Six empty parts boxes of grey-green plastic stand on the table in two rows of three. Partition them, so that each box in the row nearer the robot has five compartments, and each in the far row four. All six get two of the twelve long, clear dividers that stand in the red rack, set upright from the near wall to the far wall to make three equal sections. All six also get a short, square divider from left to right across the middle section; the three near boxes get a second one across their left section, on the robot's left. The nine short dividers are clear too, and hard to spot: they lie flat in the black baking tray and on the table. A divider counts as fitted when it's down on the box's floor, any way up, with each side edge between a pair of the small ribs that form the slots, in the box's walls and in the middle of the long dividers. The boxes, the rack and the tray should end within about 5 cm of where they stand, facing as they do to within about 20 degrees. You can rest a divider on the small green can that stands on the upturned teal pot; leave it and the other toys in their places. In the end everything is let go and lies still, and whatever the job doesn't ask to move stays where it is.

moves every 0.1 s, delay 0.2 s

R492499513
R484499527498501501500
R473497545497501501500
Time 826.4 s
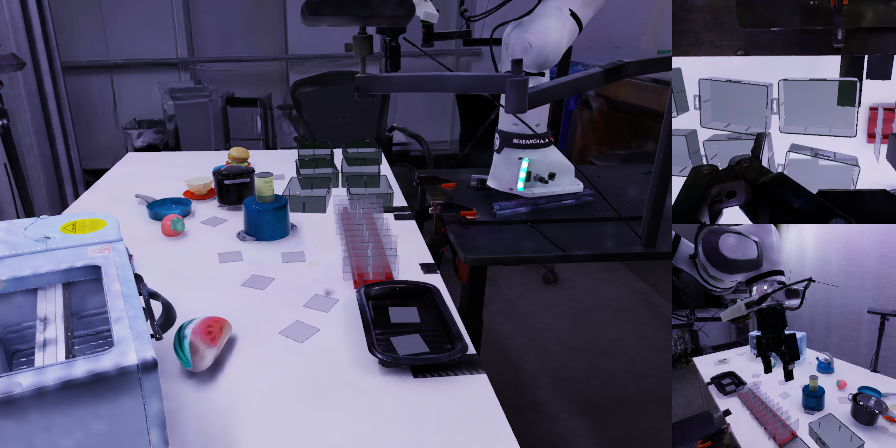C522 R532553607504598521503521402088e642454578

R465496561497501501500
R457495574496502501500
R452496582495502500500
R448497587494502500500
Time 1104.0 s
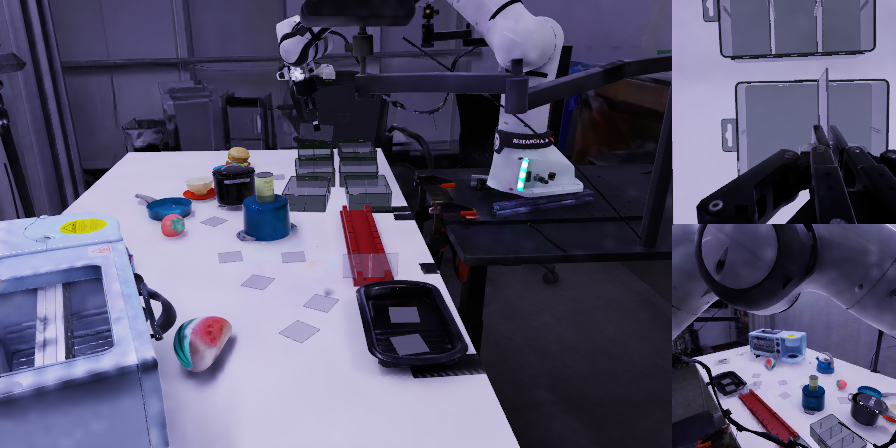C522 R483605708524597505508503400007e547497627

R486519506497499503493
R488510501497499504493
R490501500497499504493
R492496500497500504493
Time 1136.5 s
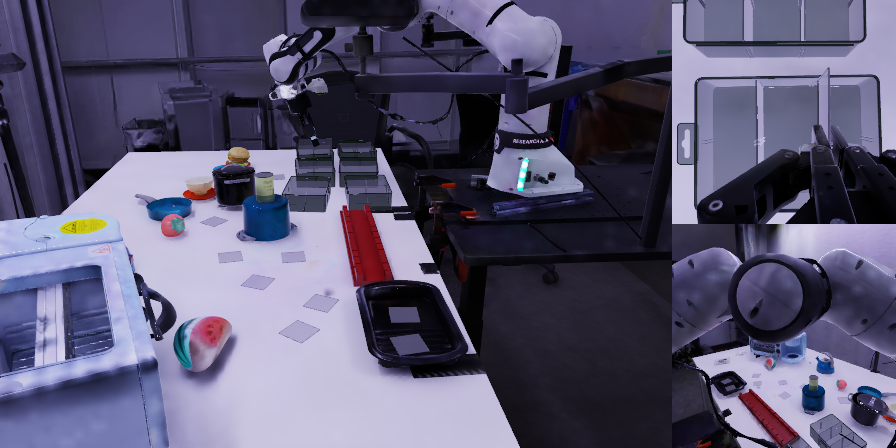C522 R482616701535593504511500401007e542507625

hold
hold
hold
hold
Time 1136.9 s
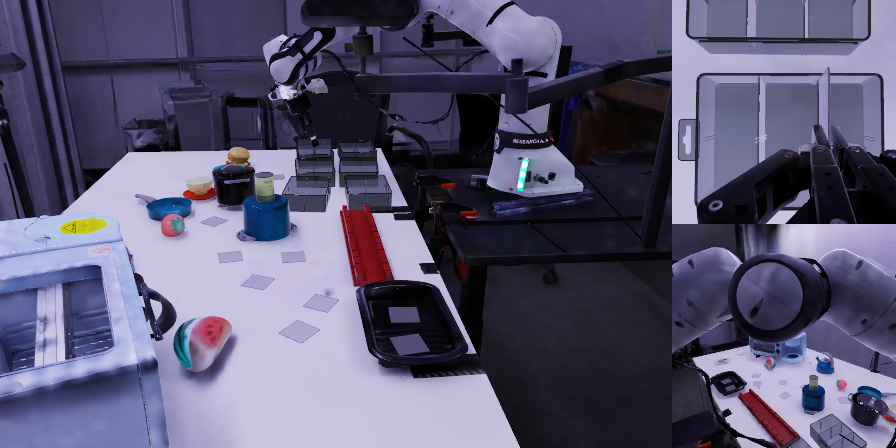C522 R482616701535594505513500401007e542507625

R500503500
R499506501
R499507501
R499506501
R499506501
R499505501
R499505502
R499504502
R499504502
R499504502
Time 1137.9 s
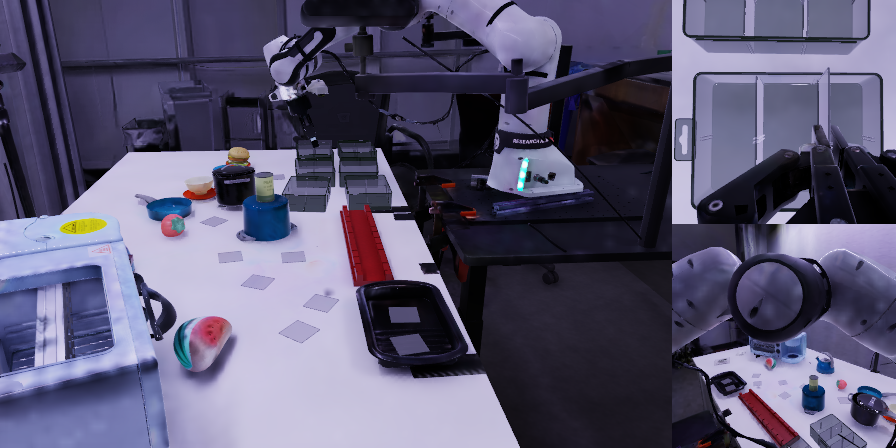C522 R482617701535594505513500401007e542507625

R499504502
R499504502
R498503502
R498502502
R498501501
R498500501
R498499501
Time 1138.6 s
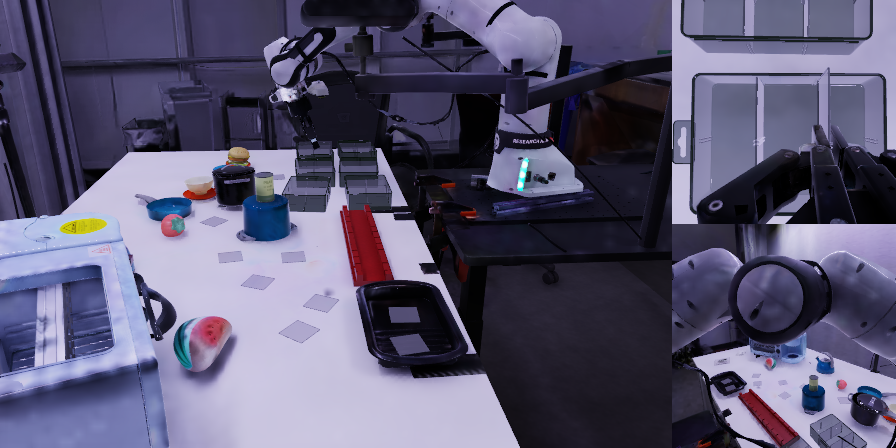C522 R482618701535594505513500401007e542507626

R498499501
hold
hold
hold
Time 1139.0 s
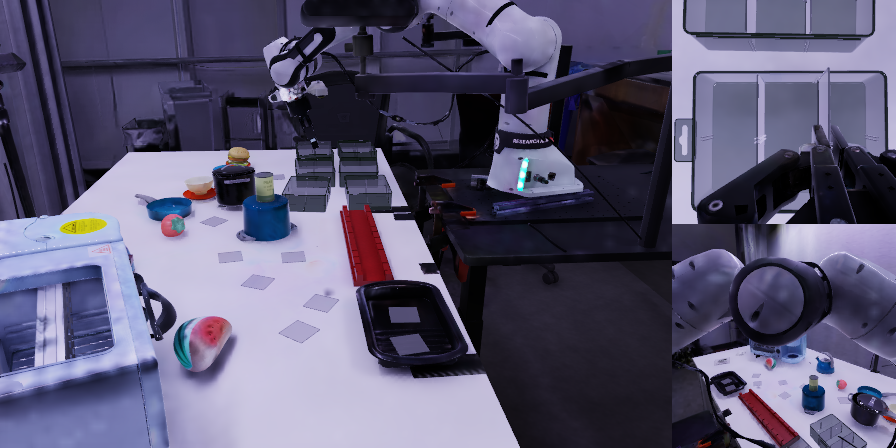C522 R481618701534594505513500401007e541508626

hold
hold
hold
hold
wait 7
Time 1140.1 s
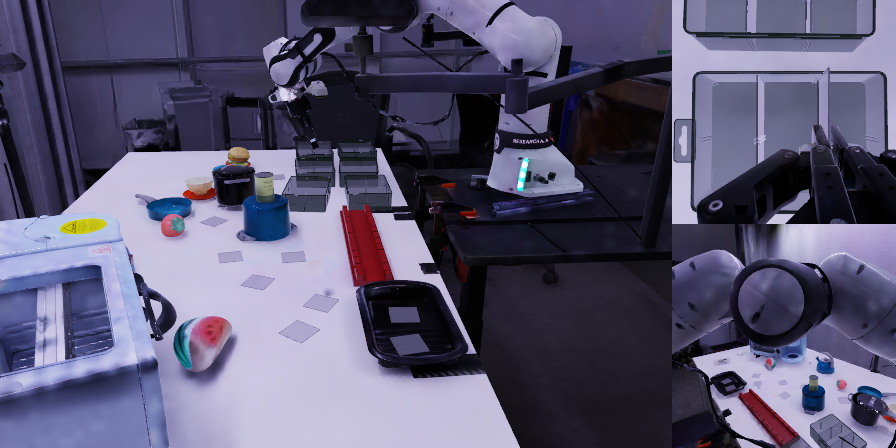C522 R481618701535594505513500401007e541508626

R499503501
R498506501500499501493
R497508502
R497508502
R496509502
R496509502
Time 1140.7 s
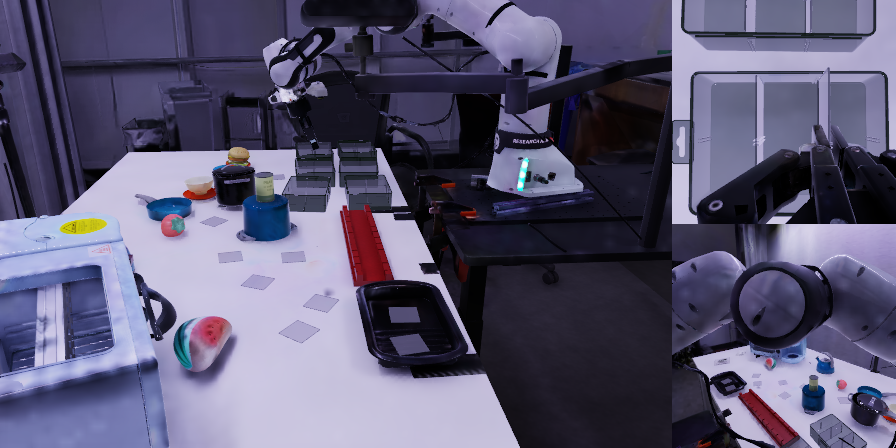C522 R482619701535594505513500401007e541509626

R496511501
R496509501
R496509501
R496510501
